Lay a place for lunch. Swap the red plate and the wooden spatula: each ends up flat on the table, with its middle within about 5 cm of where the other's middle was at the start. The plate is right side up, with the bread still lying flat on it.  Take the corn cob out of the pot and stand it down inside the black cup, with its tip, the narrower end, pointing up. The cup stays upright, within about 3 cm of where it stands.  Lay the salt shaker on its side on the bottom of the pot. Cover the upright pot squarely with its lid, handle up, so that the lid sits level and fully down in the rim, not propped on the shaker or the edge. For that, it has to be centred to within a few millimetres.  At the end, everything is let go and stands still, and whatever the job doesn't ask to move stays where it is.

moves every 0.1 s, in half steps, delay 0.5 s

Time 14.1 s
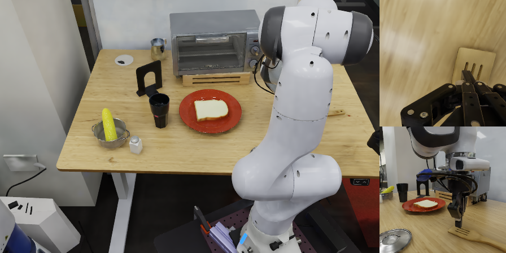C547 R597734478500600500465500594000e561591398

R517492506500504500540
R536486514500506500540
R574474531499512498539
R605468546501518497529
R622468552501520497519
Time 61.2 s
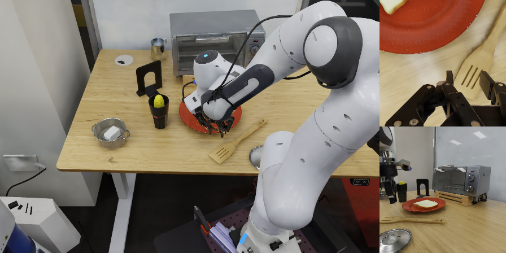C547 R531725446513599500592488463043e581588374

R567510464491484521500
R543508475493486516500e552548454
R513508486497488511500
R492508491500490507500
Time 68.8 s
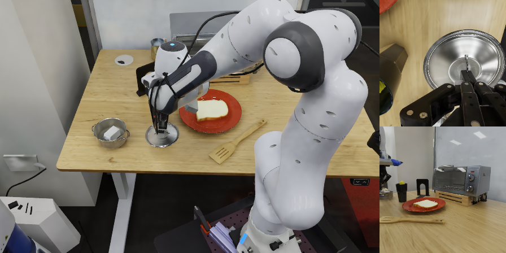C547 R467715444485599499493498400003e548585377

R372524554499560498498
R392524549497552499498
R418524538495540499498
R438524529495532499498
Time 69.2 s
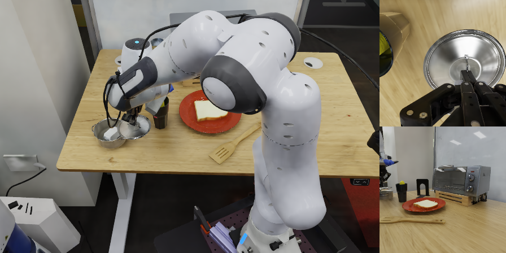C547 R442713452485598508458501409003e522590371

R462522518495522499498
R480522509492514498498
R492522502492510498498
R497520499492508498498
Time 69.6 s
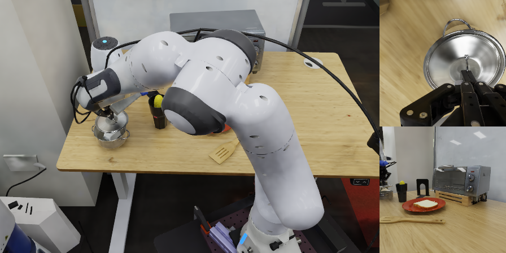C547 R425713458486598514438502422003e507598369

R499520498492508498498
R500520496492506498498
R499518498495504499498
R497512499
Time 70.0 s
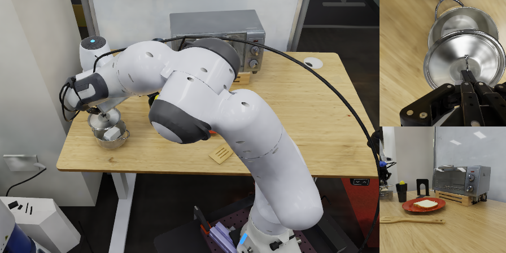C547 R419713461487598516432502427003e501603369

R497506499
hold
hold
hold
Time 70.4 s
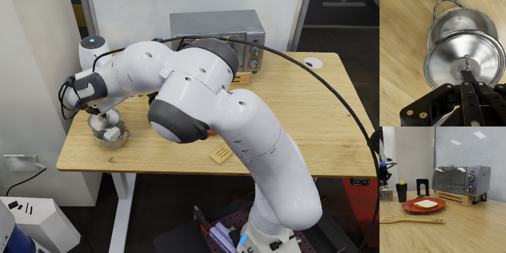C547 R419715461488598513430501429003e500604370

hold
hold
hold
hold
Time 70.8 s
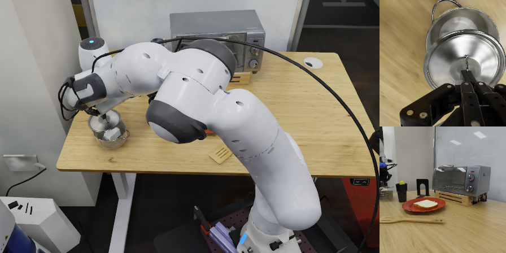C547 R419716461488599513429501429003e500605371

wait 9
R515506489
R526514478
R529524474
R527528475
R518528483
R510526490
R504522495
R501518497
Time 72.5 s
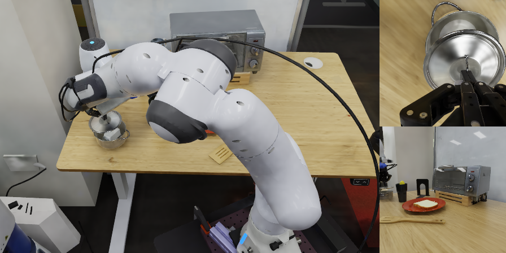C547 R420717460489599512429501429003e500605371

R499514498
R498510501
R497508502
R497506502
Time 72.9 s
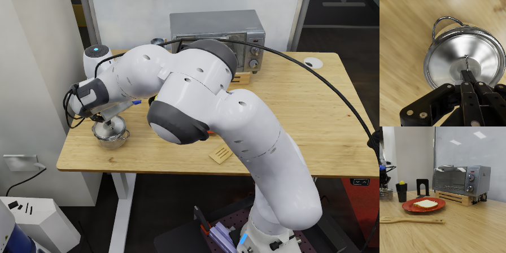C547 R423721457490599512428501430003e500604370

R497506502
R497506502
R498506501
hold
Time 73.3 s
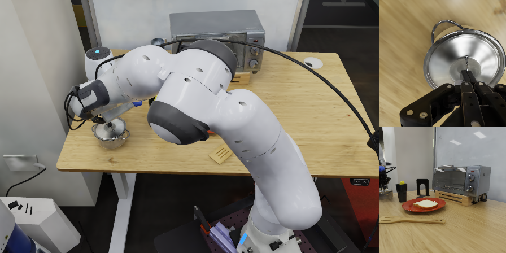C547 R424722457490599512428501430003e500604370

hold
hold
hold
hold
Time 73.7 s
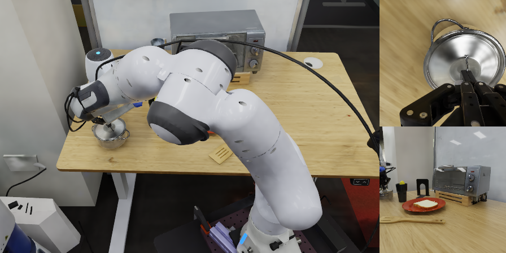C547 R423723457488599513429501429003e500604370

hold
hold
R498504501
R498508504
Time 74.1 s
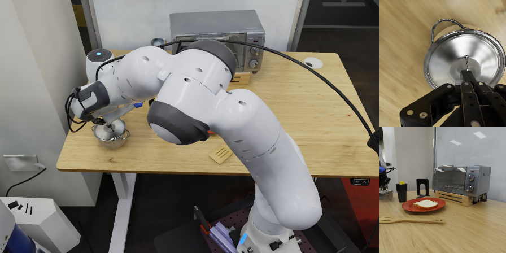C547 R423723457488598513429501429003e500604370

R498508504
R498506504
R498504504
R498504504
R498504504
R498504504
R498502504
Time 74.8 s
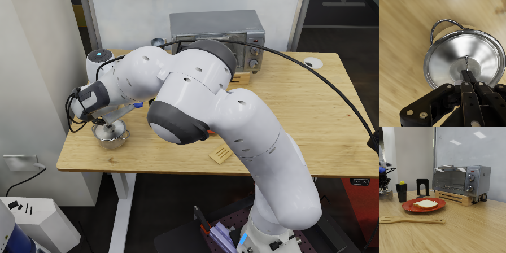C547 R423724457488598512429500429003e500604370

R498502504
hold
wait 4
R502500499498502501524
R502500499498502501524
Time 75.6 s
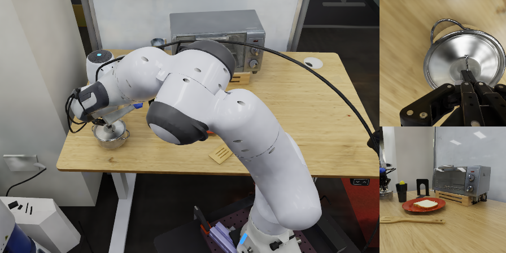C547 R423724457488598513429501429003e500605370

R502500499498500501522
R502500499500500500512
hold
hold
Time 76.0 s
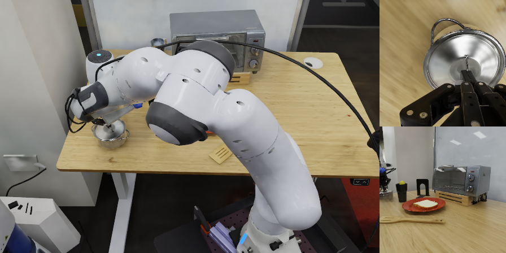C547 R423724457488598513429501429005e499605370

hold
hold
hold
hold
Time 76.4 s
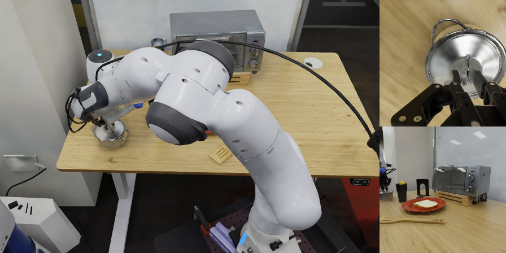C547 R423724458488598513429500430027e500605370

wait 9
R501478497
R501458497
R531440498508500491500
R565430497517500481500
R619462489528500465500
R658496478535498457500
R683526473540498449500e524480405
R690540478546498448500
R689542488550498446500
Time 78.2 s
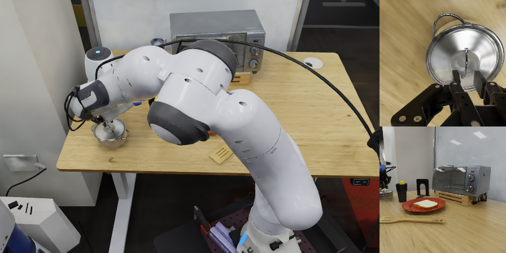C547 R424718459490598518430506429027e501603367

R688538502554498446500
R684530518557498444500
R680522532559496443500
R662512540557496446500e436636370
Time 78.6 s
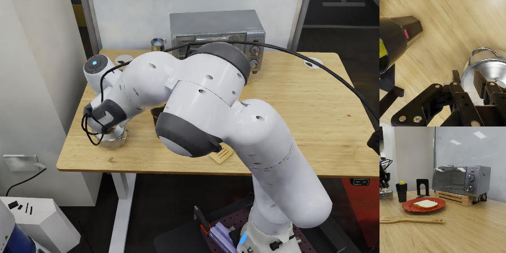C547 R447718456512593535437535431027e504600355

R644502546555496452500
R607494542545498462500
R580494535537498472500
R544488528525498483500
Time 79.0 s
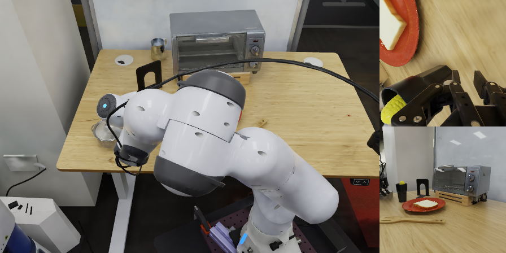C547 R474727453535578553451563439027e501608339

R522486522517498490500
R507486517511498496500
R503488512506500499500
R502490508
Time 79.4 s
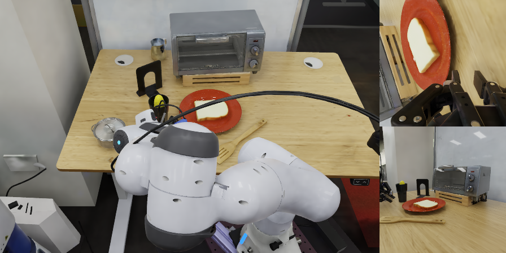C547 R493730456548557567468582453027e495622326

R502490508
R502492508
R501492506
R503494505
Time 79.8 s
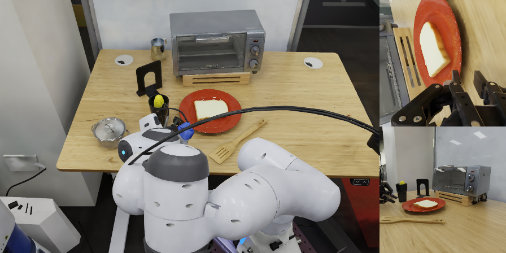C547 R495729458550551570471586457027e493629322

R502496503
hold
hold
hold
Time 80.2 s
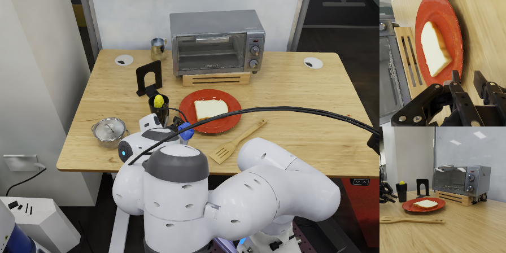C547 R496729458550550571471586458027e493629322

hold
R508516509
R515532519
R523546531
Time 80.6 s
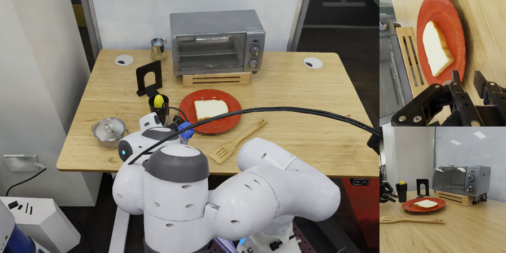C547 R496728459550550571471587459027e492629322

R528556540
R529544546
R526530549
R519518545
R513514539
R506512527
R501512518
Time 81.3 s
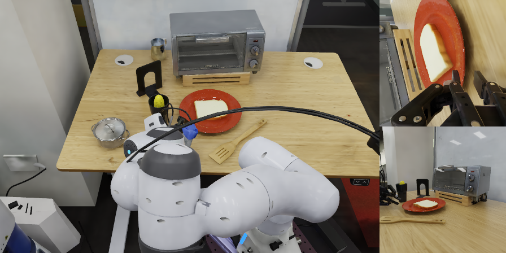C547 R500733462550550570471586459027e489632326

R497510511
R494510506
R493510504
R493510504
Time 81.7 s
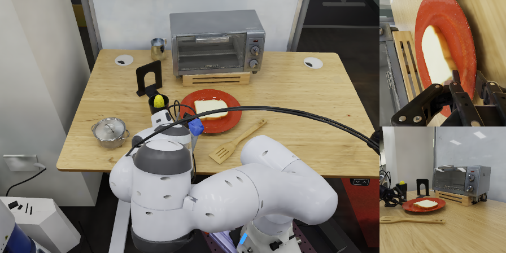C547 R505735469551550570471587460027e485636331

R493510504
R493510504
R493510504
R495506503
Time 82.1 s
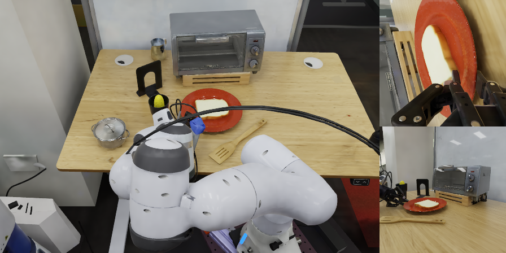C547 R505735470550550571471587460027e484636332

R497504502
hold
hold
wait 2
R502500499500500500474
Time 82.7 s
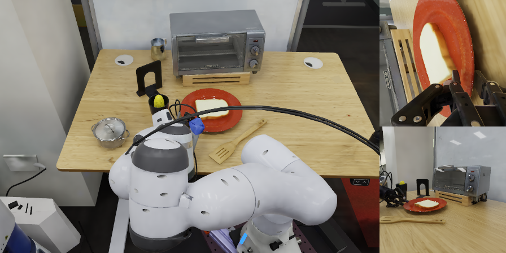C547 R505736471550550571471587459027e484637333

R502500499500500500474
R502500499500500500477
R502500499500500500487
R502498499500500500493
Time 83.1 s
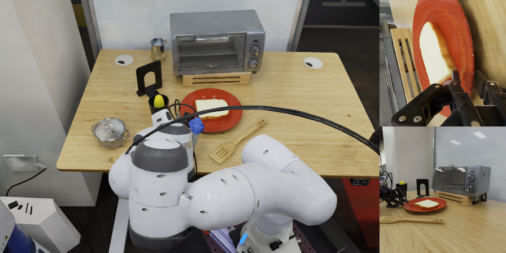C547 R504736471550550571472587459027e484637333

R502498499500500500493
R502498499500500500493
hold
hold
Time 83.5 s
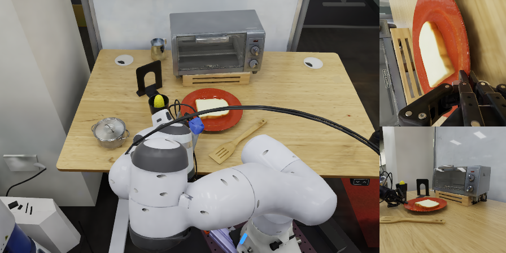C547 R504736471550550571472587459007e484637333

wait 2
R502492499505500497493
R502486499509500495493
R502472499517500490493
R502460499523502484493
R502438499526502485494
R500420500527502487495
R531414505516512495495
R565410513507524505496
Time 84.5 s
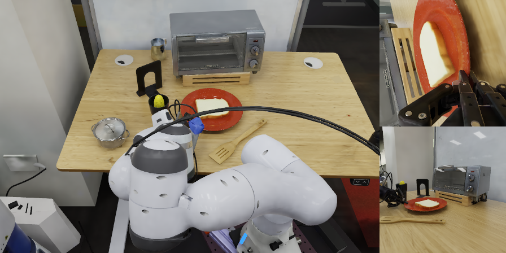C547 R505736471550548572473588460007e484639331

R606416519499536510496
R629430520490544515496
R641454516484548516496
R642472515482550517496
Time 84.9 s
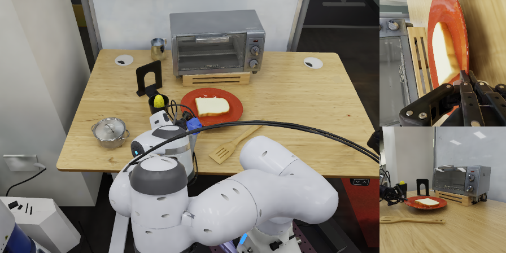C547 R505729471553539575480592466005e485642326

R640486514484552516496
R636492516486552515496
R633496518490552510496
R627496524491550508496
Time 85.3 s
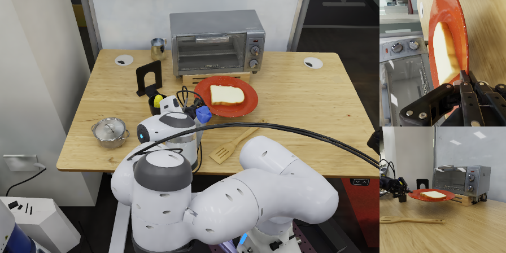C547 R522716476564539567472592473004e485637331

R624498527495550503496
R624500530496550500496
R625508532497550495496
R623514533498548492496
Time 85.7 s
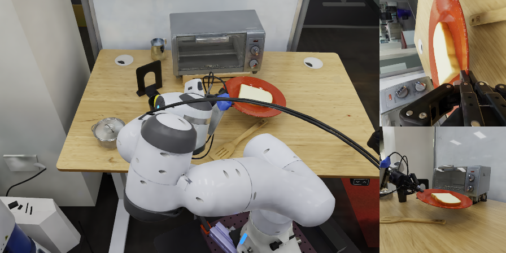C547 R545714479576546546460589477004e484629347

R622522536499548487496
R623526537502546483496
R619534538505544476496
R614540538506542474496
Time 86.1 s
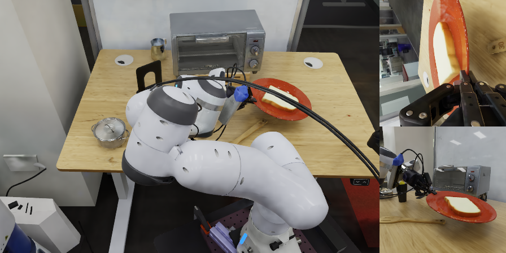C547 R564714482583547528455588484004e483628363

R584554533507532475496e519598609
R555564528506524478496
R523560519507514492496
R501550513506510503496
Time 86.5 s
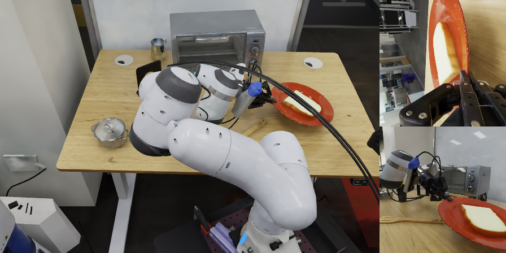C547 R587719485589545505455589494004e485634387

R492534509507506512496
R489522509507504517496
R491520508508504518496
R490522506507504519496
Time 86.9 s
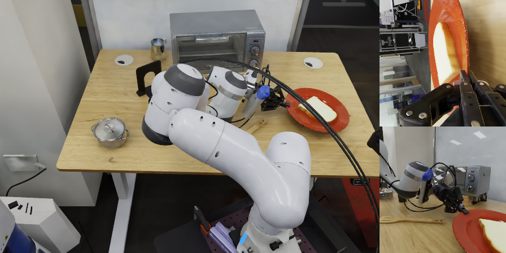C547 R599728488592540494460592499004e488643401

R489522504504504519496
R487522501504502519496
R485522502503502517496
R486522499502502515496
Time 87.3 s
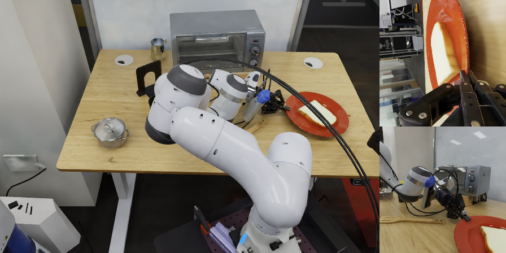C547 R600732489591541492459591501005e489646404

R486522499501502513495
R486522499501502513495
R486520499502502511495
R487514498501502509495
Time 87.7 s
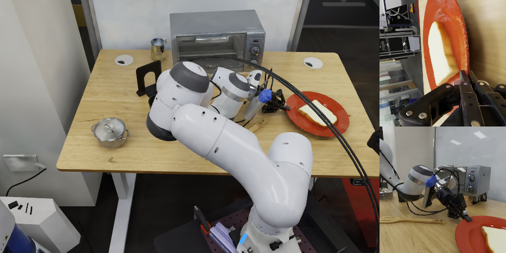C547 R600733490589545492456590503005e491644405

R487510498501502506494
R489506497
R492502498
hold
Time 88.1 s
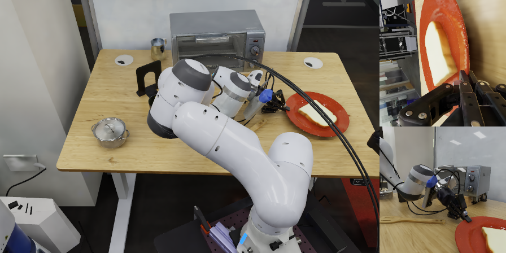C547 R600734490588547492453588504006e492642406

R502498496
R503496498
R503496498
R503496498
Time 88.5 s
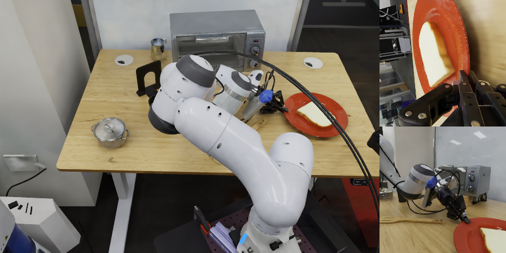C547 R598736490586551492449586504007e493640407

R503496498
R503496498
R503496498
R503496498
R503496498
R503496498
R503496498
R503496498
R503496498
R503496498
R504496500
R504496500
R503496501
R504496502
R504496502
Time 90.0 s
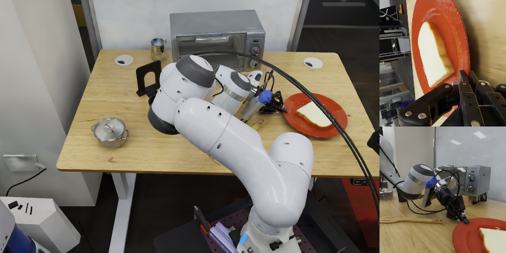C547 R598736490586551492450586504007e493640407

R504496502500498500523
R502496503500498500523
R501496502500498500523
R500496504500498500514
R499496505
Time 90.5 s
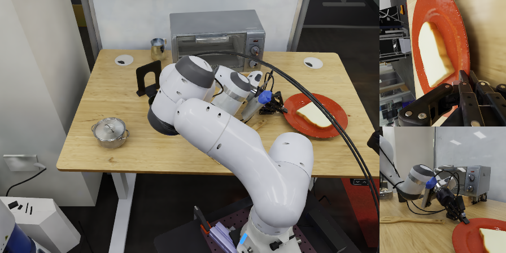C547 R598736489586550492450587504007e493641407

R499498505
R498500504
hold
hold
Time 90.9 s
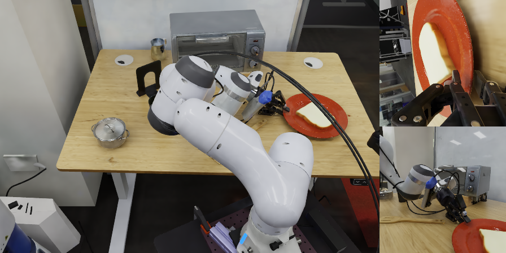C547 R599736489586550491450587505028e493641407

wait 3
R483498503
R465496504
R441488506
R425480506
R421448499502504503500
R424422493505508509500
R430432471516516523500
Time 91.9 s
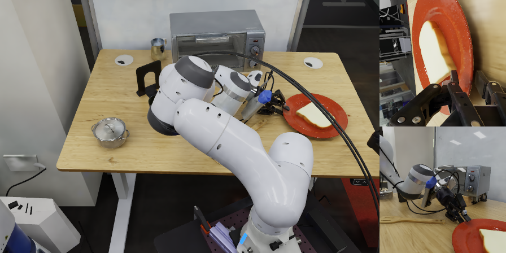C547 R598736490586550493450587505030e492640406

R431456450522522538500
R436486429526528549500
R434504418528530556500
R431512420529530557500
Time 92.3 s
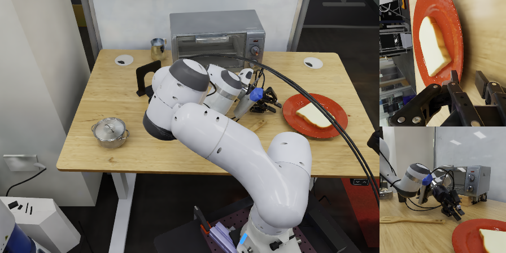C547 R589732492587549495451587503030e490639401

R427514422530530559500
R425516423528532560500e589366446
R424516424526534561500e599370447
R422516425523536563500
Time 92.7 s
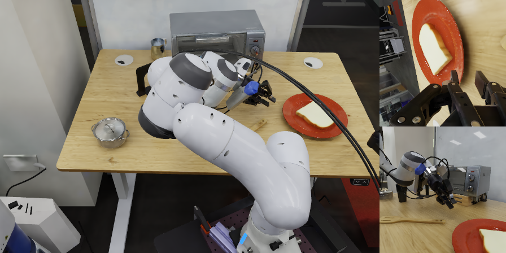C547 R580723488580560495442580516030e490628393

R418516427521536564500
R418516430520536562500
R416516431517538562500
R416518431514538561500
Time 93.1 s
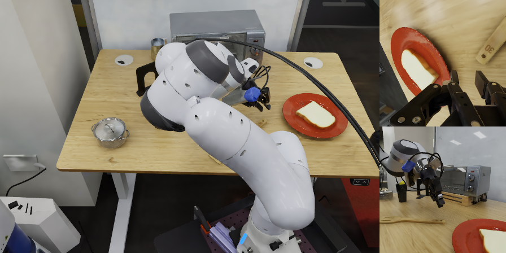C547 R572723478561579496428558538030e498611384

R418516434512538560500
R425516442510534554500
R432514451507530549500
R445512465506524538500
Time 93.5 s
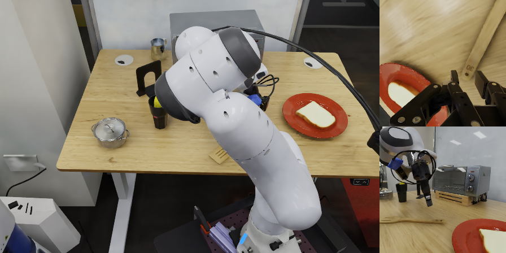C547 R564723470541591498423536553030e508599377

R455508475504516530500
R470504488502510520500
R479502496503504512500
R485500502502502508500
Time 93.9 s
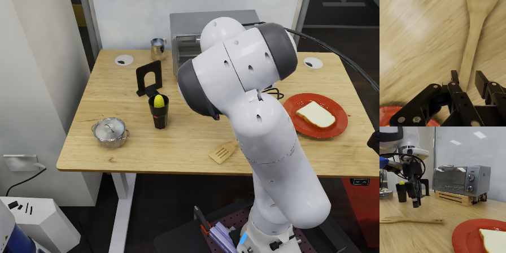C547 R554724460513599499429510569030e521590369

R487500505501502506500
R487498505501500506500
R488498507501500506500
R490498506
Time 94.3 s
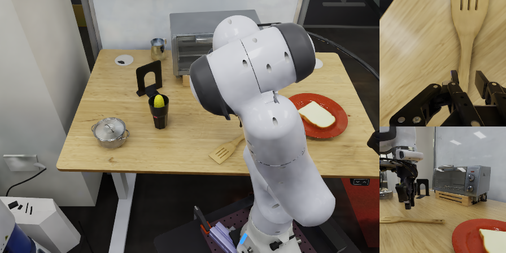C547 R551725456504600499433503574030e525588366

R491500505
R494498506
R496498505
R497498506
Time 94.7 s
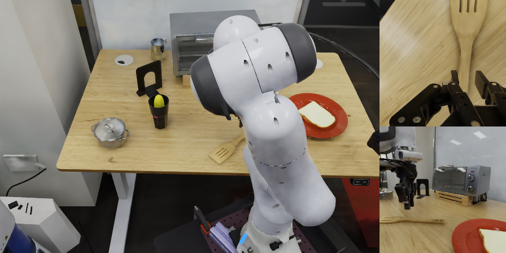C547 R550725456503600499433502574030e526587366

R498498504
hold
hold
hold
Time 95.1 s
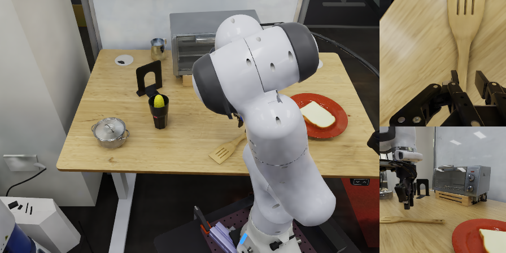C547 R549725456501600500433501574030e526587366

hold
R498522497500500500512
R495544496500498500512
R493568492499498498509
